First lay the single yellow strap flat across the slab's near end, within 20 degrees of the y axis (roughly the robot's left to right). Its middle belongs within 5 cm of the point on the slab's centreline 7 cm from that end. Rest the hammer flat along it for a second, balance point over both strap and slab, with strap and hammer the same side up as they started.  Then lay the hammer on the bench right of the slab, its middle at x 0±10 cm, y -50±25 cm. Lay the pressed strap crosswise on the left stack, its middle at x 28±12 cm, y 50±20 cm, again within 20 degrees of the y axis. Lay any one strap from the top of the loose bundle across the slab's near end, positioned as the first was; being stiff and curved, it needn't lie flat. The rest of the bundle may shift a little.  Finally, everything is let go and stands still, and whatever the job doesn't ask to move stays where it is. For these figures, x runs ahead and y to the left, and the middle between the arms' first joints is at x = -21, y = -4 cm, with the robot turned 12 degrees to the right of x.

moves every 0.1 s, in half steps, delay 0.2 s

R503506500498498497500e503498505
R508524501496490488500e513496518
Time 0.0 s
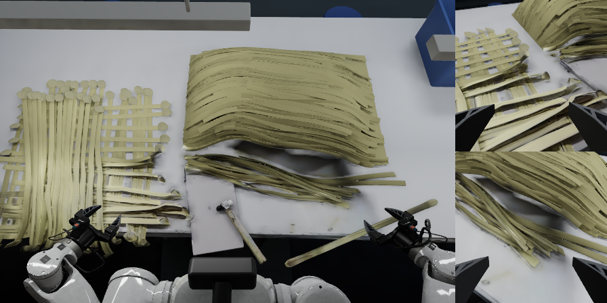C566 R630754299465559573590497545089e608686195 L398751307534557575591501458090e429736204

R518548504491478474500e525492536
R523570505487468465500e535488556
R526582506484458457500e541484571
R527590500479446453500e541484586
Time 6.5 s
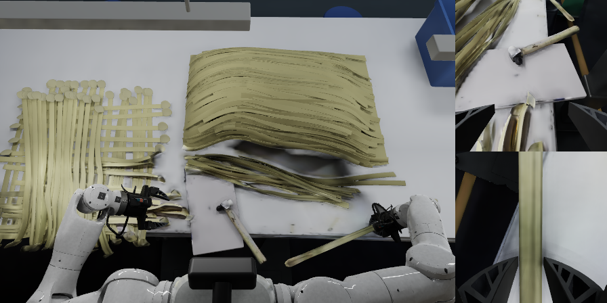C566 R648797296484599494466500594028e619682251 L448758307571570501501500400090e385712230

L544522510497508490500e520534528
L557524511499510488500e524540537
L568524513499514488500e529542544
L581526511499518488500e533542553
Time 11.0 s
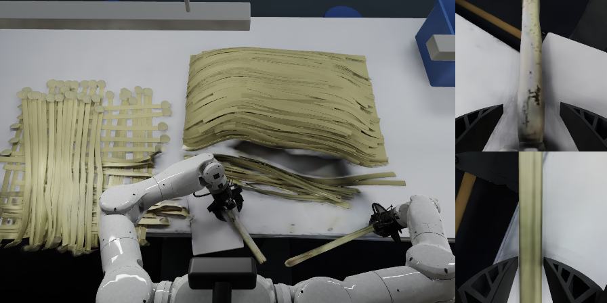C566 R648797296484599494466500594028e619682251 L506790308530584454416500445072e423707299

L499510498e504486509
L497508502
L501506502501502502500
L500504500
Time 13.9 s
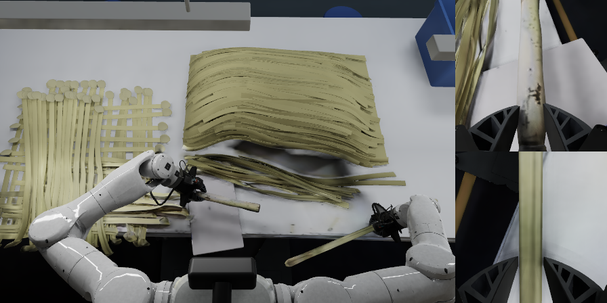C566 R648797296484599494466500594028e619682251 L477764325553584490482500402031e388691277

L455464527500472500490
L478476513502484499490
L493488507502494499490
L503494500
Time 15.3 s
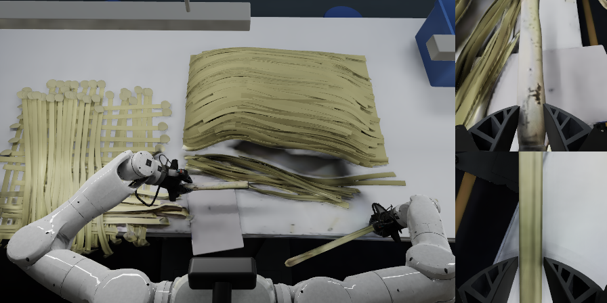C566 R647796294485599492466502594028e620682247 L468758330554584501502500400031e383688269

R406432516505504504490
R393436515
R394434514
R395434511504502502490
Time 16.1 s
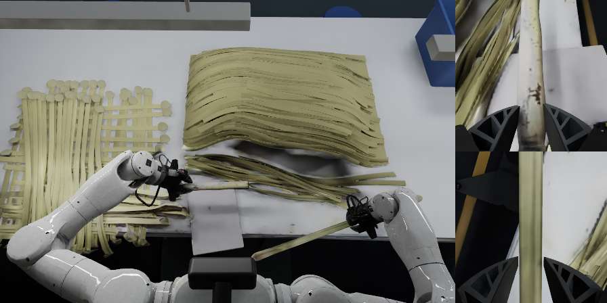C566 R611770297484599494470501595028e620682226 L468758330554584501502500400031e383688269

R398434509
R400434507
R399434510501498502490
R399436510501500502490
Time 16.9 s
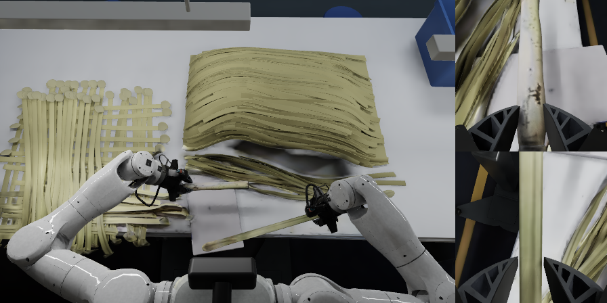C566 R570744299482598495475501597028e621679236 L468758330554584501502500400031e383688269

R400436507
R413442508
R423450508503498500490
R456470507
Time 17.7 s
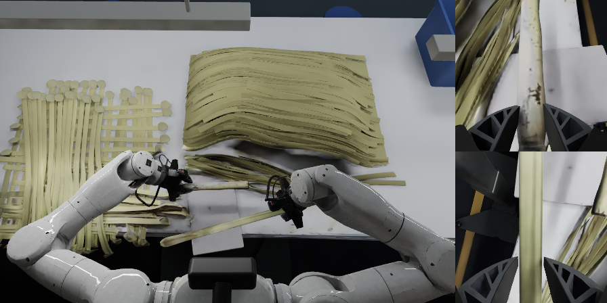C566 R545729300483598496475500597028e617669258 L468758330554584501502500400031e383688269

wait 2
R496504505e497498507
R485518510e492498520
R472540515497500500490e486498539
R458562520494502502490e477502558
R446582521493502500490e468510572
R437600515494500499490e460520582
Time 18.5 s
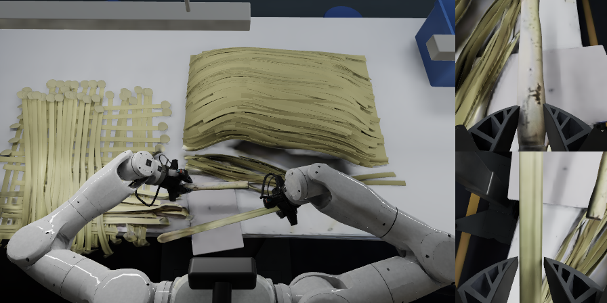C566 R539735305481598496476499597028e615669264 L468758330554584501502500400031e383688269

R429616504e451532586
R427626493493500497490e443546585
R422630480493498497490e434558584
R421630468e429568573
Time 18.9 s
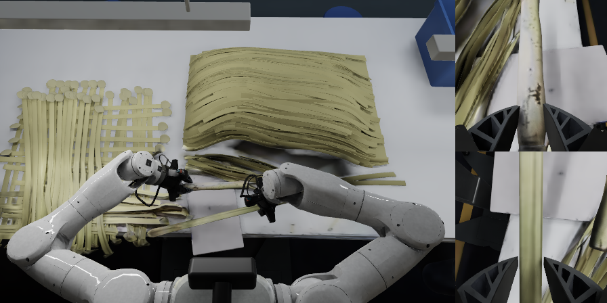C566 R526757308482598495478501597028e606675280 L468758330554584501502500400031e383688269

R423624454498496497490e427574559
R427612446499494496490e428576547
R432596443499494498490e433572533
R443578447500494500490e443562521
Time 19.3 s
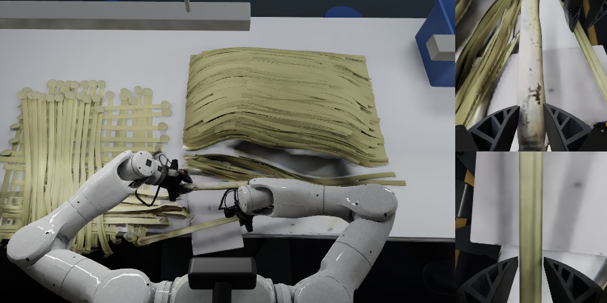C566 R510781302483598496476500597028e593688292 L468758330554584501502500400031e383688269

R459556456e456548511
R475532469e473530507
R491514484e490512503
R498506494
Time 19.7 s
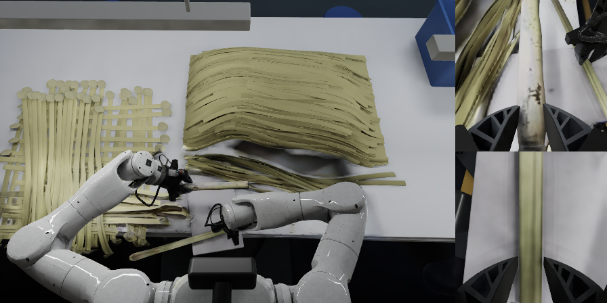C566 R501792294483598495473500596028e584697296 L468758330554584501502500400031e383688269

R502504496
R502504496
R502502496
R500502497
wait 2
R500502497500500500532
R499500498500500500532
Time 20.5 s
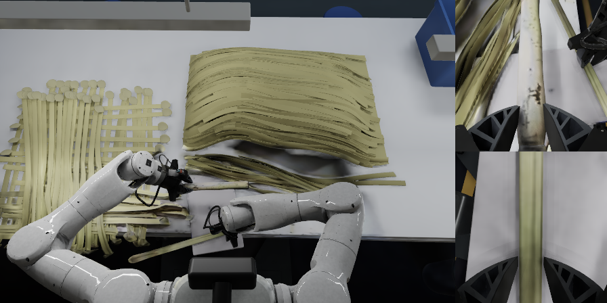C566 R501793294483598495473500596028e583699296 L468758330554584501502500400031e383688269

R500500500500500500527
R500500500500500500508
hold
hold
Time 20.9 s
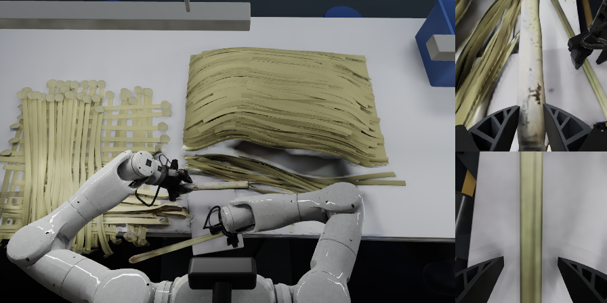C566 R501793294483598495473500596059e583698296 L468758330554584501502500400031e383688269

hold
R510470503500498503500
R522442507
R547430518501500504500
R565432522500502507500
R580436526e573408458
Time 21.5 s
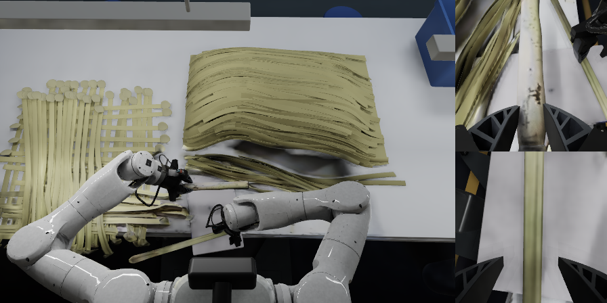C566 R505784294481598494472501596059e589691294 L468758330554584501502500400031e383688269

R582436525501502504500e566410451
R581436524501500504500
R579436525501500504500
R568444523
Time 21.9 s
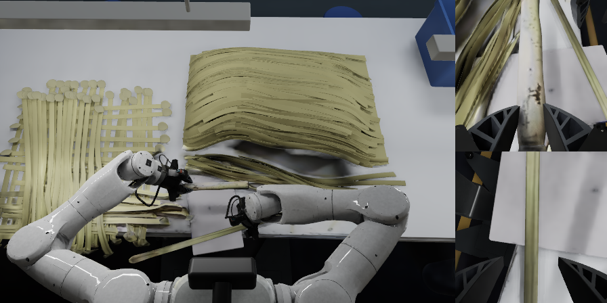C566 R520771299477597493472500596059e602676284 L468758330554584501502500400031e383688269

R559452522500502503500
R533474511
R513490508
hold
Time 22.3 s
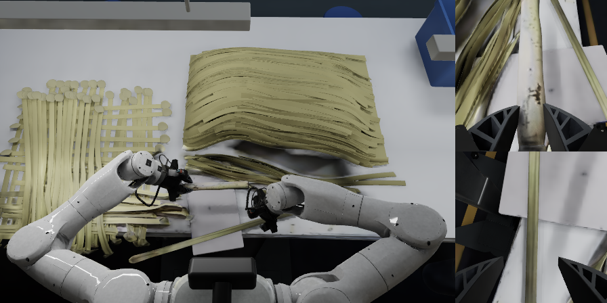C566 R531762302475597492472500596059e610670274 L468758330554584501502500400031e383688269

hold
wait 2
L505506497e500504500
L518524484502498499490e500512497
L534548466499494498490e501526492
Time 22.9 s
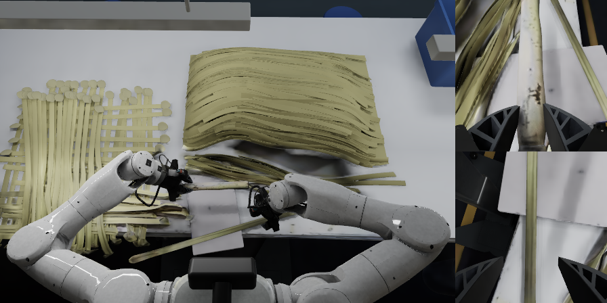C566 R531762302475597493472500596059e611670273 L469758330554584501502500400031e383689269

L549568441496492498490e502540486
L559576424498492497490e503548480
L563576406497490495490e505552472
L562570397495488496490e504554465
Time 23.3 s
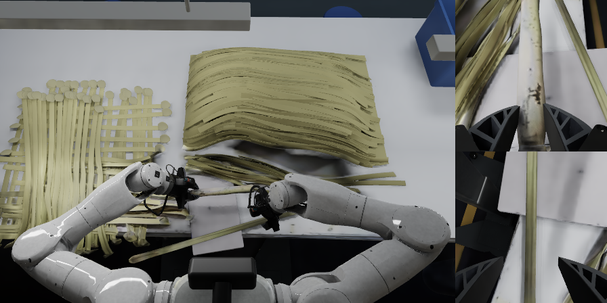C566 R532762302475597493472500596059e611670273 L477769322555583506508502400031e383694266

L558558392495486496490e505554459
L552542394495486496490e505548455
L541530402495488496490e505540455
L532518418496488498490e503532459
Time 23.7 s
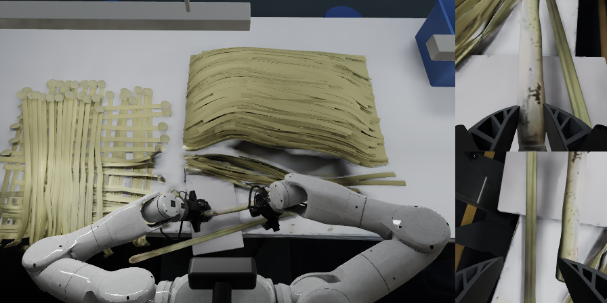C566 R532762302475597493472500596059e611670273 L487780305555582512519502402031e384704260

L524510437497490500490e503524466
L516502457498496497490e502514479
L508502480e500506490
L501502494
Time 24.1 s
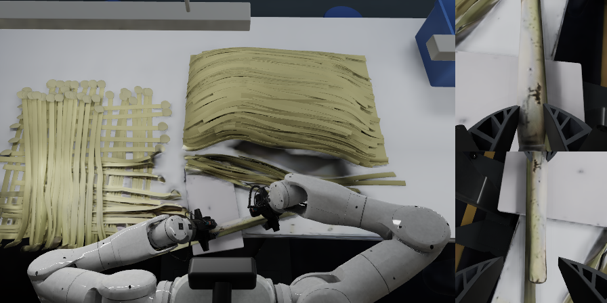C566 R532762302475597493472500596059e611670273 L492782293556582515526500403031e384708254

hold
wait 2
L500516500e504508499
L500544500e509518499
L499556496e512522499
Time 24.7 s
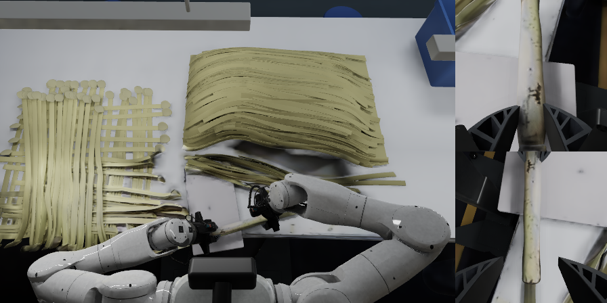C566 R532762302475597493472500596059e611670273 L492783293556581516526501403031e385709252

L500534490e507514500
L503510493
L502502496
hold
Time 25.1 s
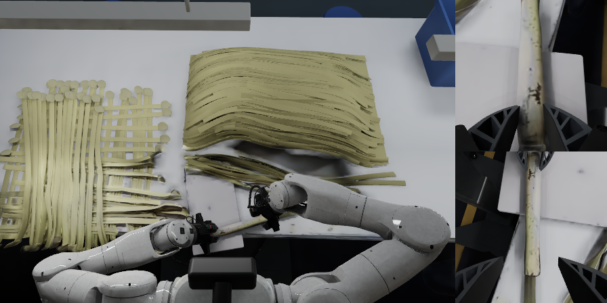C566 R532762302475597493472500596059e611670273 L492789292556582515526500403031e386712252

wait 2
L500502497498500501530
L500502500498500501530
L500500500500500500525
L498502501500498500506
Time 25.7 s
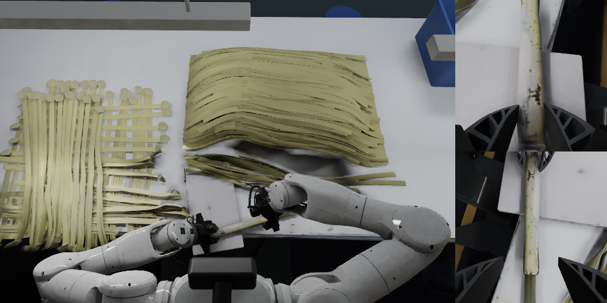C566 R532762302475597493472500596059e611670273 L493789292556582515526500403054e386712252

hold
hold
hold
L493464510
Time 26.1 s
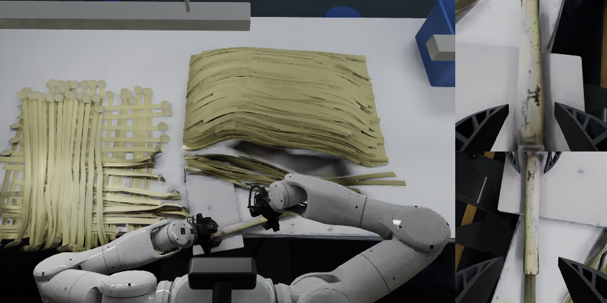C566 R532762302475597493472500596059e611670273 L493790292556582515526500404059e385711252

L488426518500500503500
L474410553
L461418579503500500500
L446428600503498505500
L445432603503498505500
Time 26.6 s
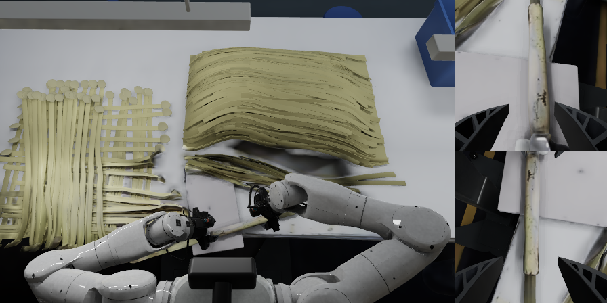C566 R532762302475597493472500596059e611670273 L488775299555582513526498403059e383705254

L447430604504498502500
L445430603
L450438592505496504500
L456444583505498504500
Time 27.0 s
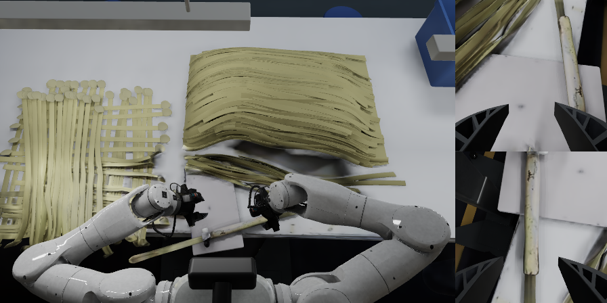C566 R532762302475597493472500596059e611670273 L477763317554584512526497403059e381698259

L476466549e500478517
L493484525e499484508
hold
hold
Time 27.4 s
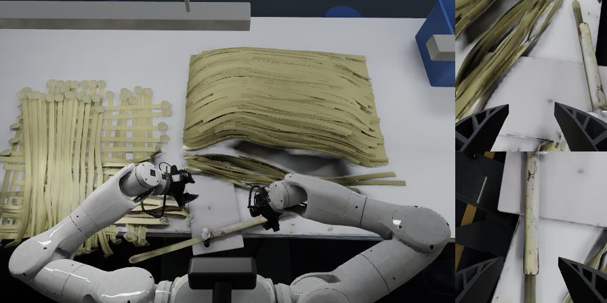C566 R532762302475597493472500596059e611670273 L472756327552584514527499404059e381695262

hold
hold
R491508501e496504508
R467524502e482514530
R434546500501500504500e461528559
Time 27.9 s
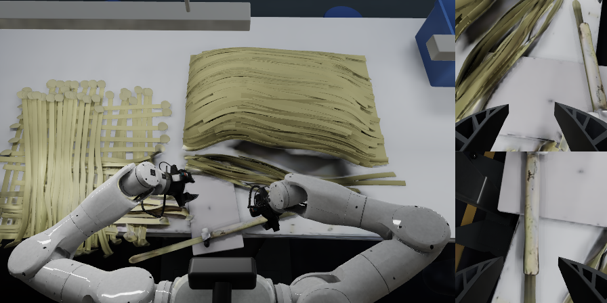C566 R531762302475597493472500596059e609671275 L472756327552584514527500404059e381694262

R401562489499500508500e442546578
R380570473496498508500e426568582
R364566457495498511500e417586576
R362556448495498513500e419590558
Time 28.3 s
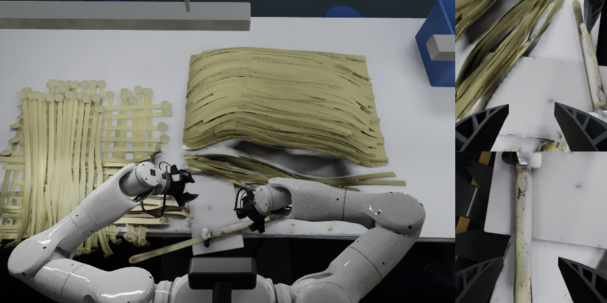C566 R514774301471596493473499596059e601679285 L472756327552584514527500404059e381694262

R384540447494500512500e429578538
R422522462496500508500e453552521
R466508483e479524508
R490502497
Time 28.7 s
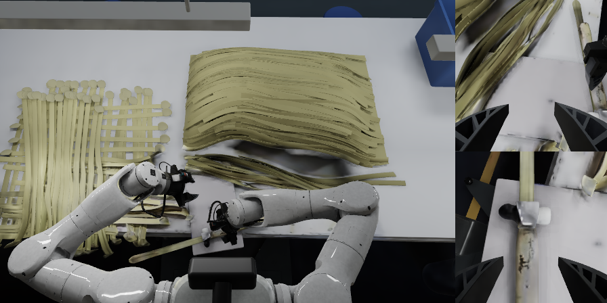C566 R492782292464593490473500596059e588692294 L472756327552584514527500404059e381694262

hold
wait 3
R497504500
R499508498
R499510498
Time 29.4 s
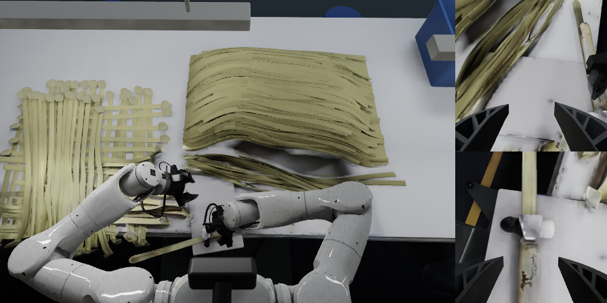C566 R491783292464593490473500596059e586694295 L472756327552584514527500404059e381694262

R499510498
R500510500e491488509
R500510500e490486510
R503510500
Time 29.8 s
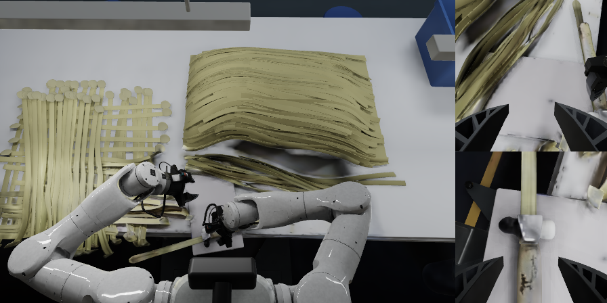C566 R490785291463593490474500596059e586695295 L472756327552584514527500404059e381694262

R502510499
R500510500
R499512498
R500512497e490492507
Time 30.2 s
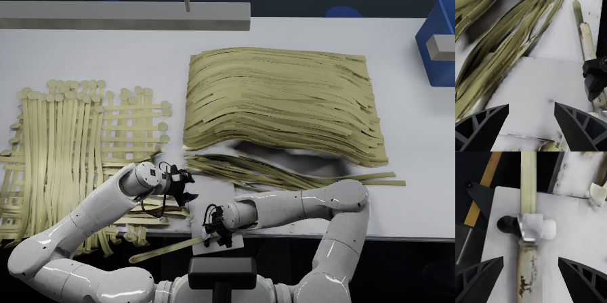C566 R490786292464593490473500596059e584693297 L472756327552584514527500404059e381694262

R500512497e491488509
R503510500
R501510502
R500510500
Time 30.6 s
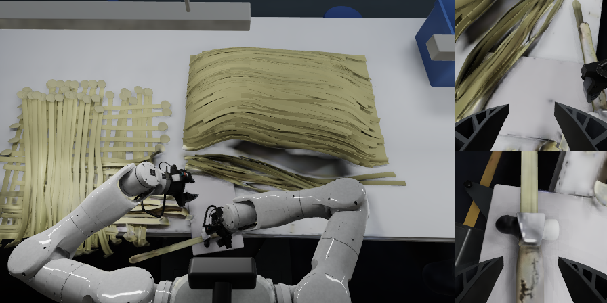C566 R490788291464593490473500596059e583693297 L472756327552584514527500404059e381694262

R499510498
R500510497500502500500
R502510499
R502506499e492492506
